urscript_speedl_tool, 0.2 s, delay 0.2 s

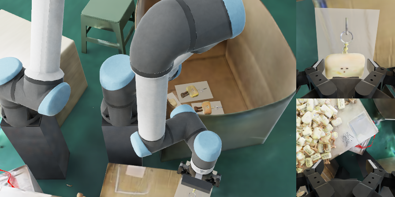R -458 631 356, -1 100 -2, -75 1 66, 85. L 173 1051 457, 2 100 5, -94 0 35, 85. Camera 1064, 0 78 62, 100 0 0

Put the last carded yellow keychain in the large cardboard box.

speedl(in_tool([0.000, 0.000, 0.000, 0.00, 0.00, 0.00]), a=5) # right
rq_move(0) # right
speedl(in_tool([0.000, 0.000, 0.000, 0.00, 0.00, 0.00]), a=5) # left
rq_move(0) # left
